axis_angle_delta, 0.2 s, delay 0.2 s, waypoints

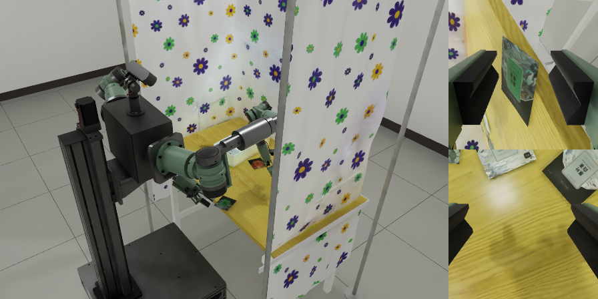R 533 -160 122, 31 -14 -94, -41 -91 1, 68. L 223 -85 27, 47 -73 -49, -27 41 -87, 38. Camera -550 -1271 1293, 48 67 -56, 81 -59 0

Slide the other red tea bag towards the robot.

right position: 0.0 0.0 0.0; rotation: -0.43 -0.04 -0.90 0.1; gripper: 7.0
left position: 1.7 -1.9 -1.9; rotation: 0.02 -0.03 -1.00 2.5; gripper: 3.5
